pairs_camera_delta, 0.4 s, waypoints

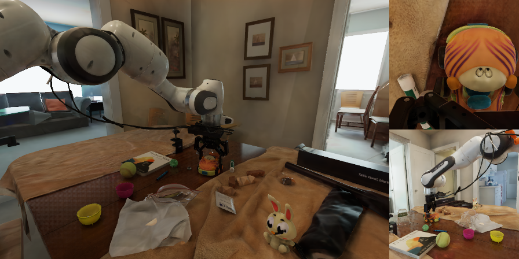R 70 141 836, 0 97 26, -89 -12 43, 89. Camera 385, 0 -97 -25

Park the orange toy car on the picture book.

position x=-1 y=-1 z=-1 rotation rx=-0.3 ry=-0.1 rz=-0.2
